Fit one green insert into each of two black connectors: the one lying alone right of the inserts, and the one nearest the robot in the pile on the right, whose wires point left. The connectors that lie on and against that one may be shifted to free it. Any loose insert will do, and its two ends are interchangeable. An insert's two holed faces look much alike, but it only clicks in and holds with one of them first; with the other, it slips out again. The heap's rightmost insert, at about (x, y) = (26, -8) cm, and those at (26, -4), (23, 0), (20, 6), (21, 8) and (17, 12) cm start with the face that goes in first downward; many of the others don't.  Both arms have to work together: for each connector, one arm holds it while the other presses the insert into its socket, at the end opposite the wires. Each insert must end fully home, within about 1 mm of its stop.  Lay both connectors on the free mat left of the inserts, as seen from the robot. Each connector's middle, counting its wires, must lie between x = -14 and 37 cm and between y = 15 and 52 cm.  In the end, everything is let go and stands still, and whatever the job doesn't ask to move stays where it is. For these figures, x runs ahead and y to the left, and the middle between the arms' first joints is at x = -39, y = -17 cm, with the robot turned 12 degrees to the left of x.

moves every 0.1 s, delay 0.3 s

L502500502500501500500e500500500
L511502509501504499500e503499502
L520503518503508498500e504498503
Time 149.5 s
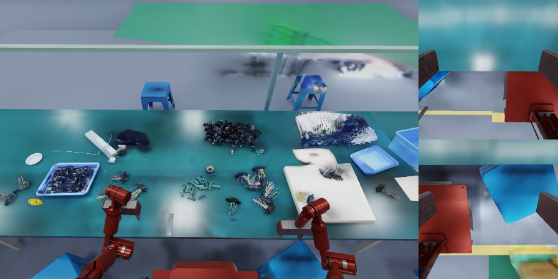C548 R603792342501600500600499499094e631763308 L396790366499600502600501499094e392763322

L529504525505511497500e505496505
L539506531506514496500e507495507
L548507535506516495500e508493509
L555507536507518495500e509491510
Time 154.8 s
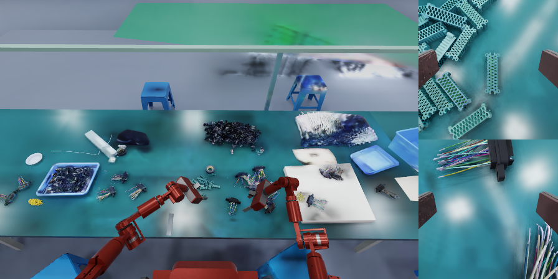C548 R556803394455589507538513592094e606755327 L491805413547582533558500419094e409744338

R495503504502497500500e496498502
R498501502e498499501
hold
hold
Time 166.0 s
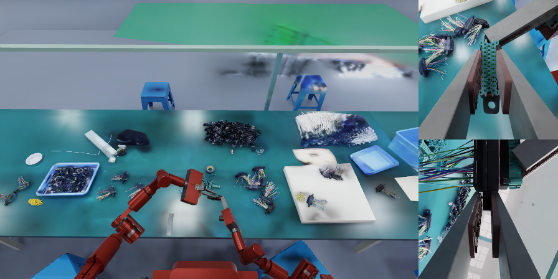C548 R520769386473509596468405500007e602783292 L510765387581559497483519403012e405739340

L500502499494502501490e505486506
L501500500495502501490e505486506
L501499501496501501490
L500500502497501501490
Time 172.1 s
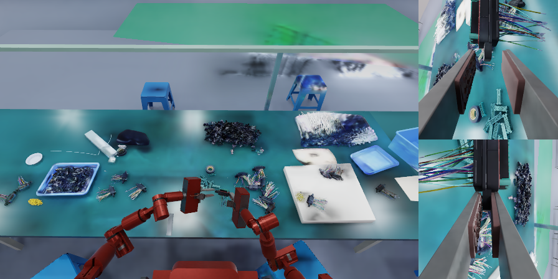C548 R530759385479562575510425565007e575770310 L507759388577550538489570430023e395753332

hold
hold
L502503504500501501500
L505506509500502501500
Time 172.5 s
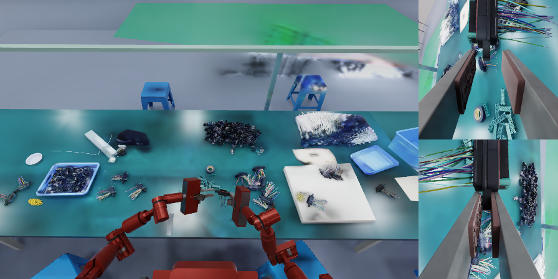C548 R530758385478565573511427568007e575767314 L507758388578549539489572432023e396755330

L504504506
Re509498506 L503501502500500500487e510506496
Re511497508 L504502501500500500487e512507495
L507501500499500500494
L509499498
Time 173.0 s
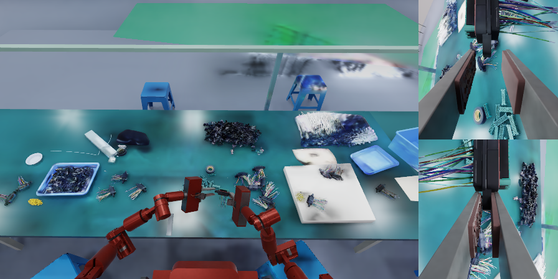C548 R530758385478565573511427568007e575767314 L509760391578550538487573432019e397755331

L505500498500500500489
L501500499500500499490e503504497
L500500500500500500493
L500501500500500500493
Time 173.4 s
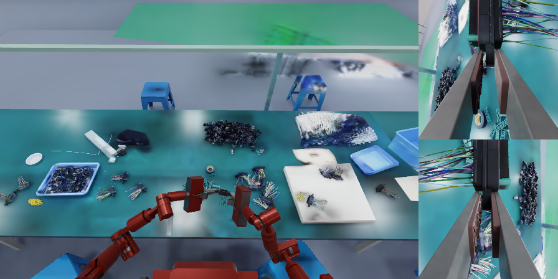C548 R531758385478565573512427568007e577766316 L511760390578550538487572432009e401756330

L500500500500500500493
R500500500500500500517 L500499500
R500499500500500500517
R504495499500500500517e508495508 L494495502
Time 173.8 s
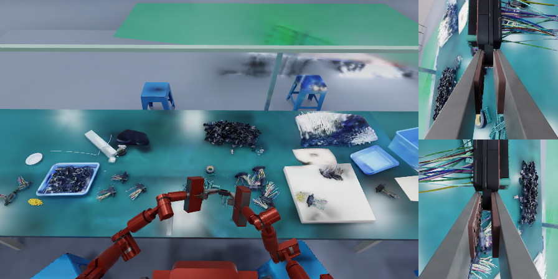C548 R531758385479565573512427568007e578766316 L511760390578549538488572432007e402756330

R509491497500500500508e510493510 L488491503
R515486497 L482486506
R516483496 L479483507
R509490498 L487489504e494496502
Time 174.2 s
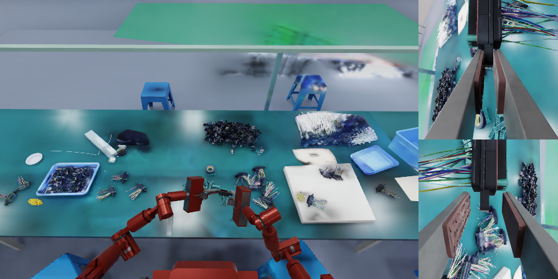C548 R531756384478565573511427568030e579765318 L510759390578550538487572432007e401756330

R502498500 L497497501
hold
hold
hold
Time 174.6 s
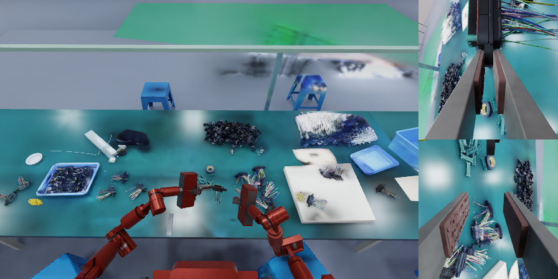C548 R536751383478564574512427567031e581762321 L503754393578550539488572432007e397753332

L498502505499498499493e500500500
L492508518495493499493e500500500
L482516534489486498493e501498501
L471522547484479496493e500498502
L462528555481475494493e500497502
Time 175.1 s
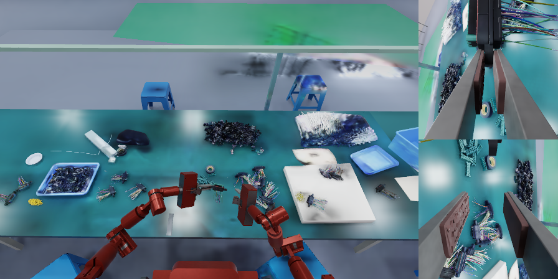C548 R536751383478564574511427567031e581762321 L503755394577550539490571430007e397753332

L452535560480471493493e500496502
L443543559478467492493e500496502
L436548554477465491493e500496503
L431550547477464490493e501495503
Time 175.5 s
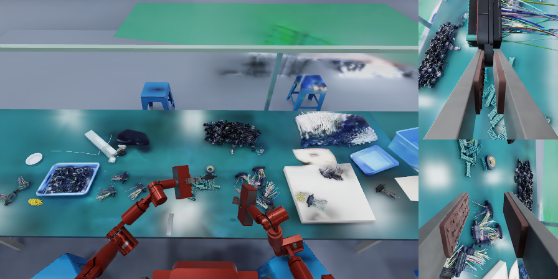C548 R536751383478564574511427567031e581762321 L489766415566556550520550416007e397752332

L432550535478465489493e501496502
L434550524480467489493e500496502
L438550516482469490493e500496502
L447545507485473492493e501497502
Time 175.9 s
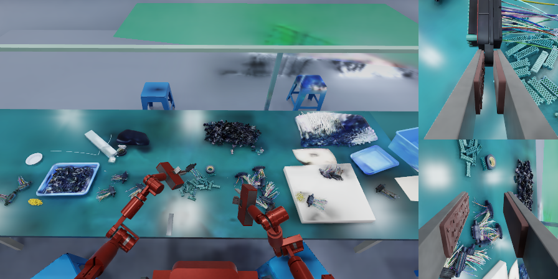C548 R536751383478564574511427567031e581762321 L461787437545568558568515429007e398751333

L458536501488478494493e501497501
L469528498491483495493e500497502
L483515499495490497493e500498501
L494505500498497499493e501498501
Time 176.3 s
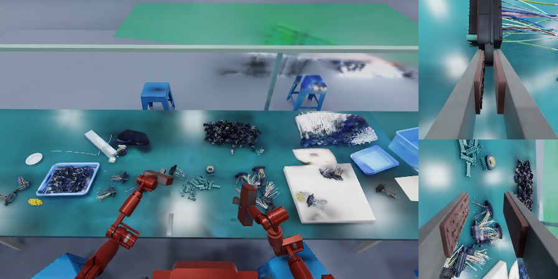C548 R536751383478564574511427567031e581762321 L436808443530578556593490465007e398749334

hold
hold
hold
hold
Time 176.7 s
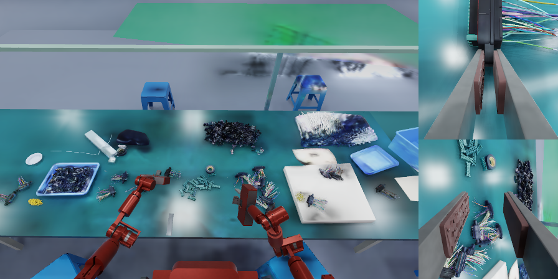C548 R536751383478564574511427567031e581762321 L430813443526580554596483478007e398749334

L500500500500500500514
L500500500500500500513
L500500500500500500506
hold
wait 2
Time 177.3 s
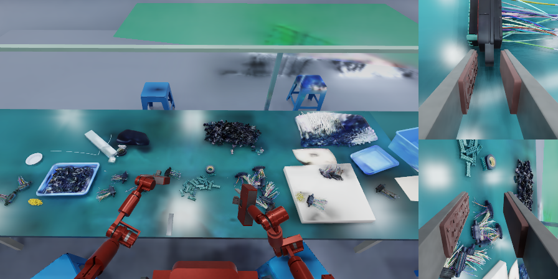C548 R536751383478564574511427567031e581762321 L430813443526580554596484478020e398749334

L498491495500500500512
L496482491500500500512
L492474486
L491467482
L494480489
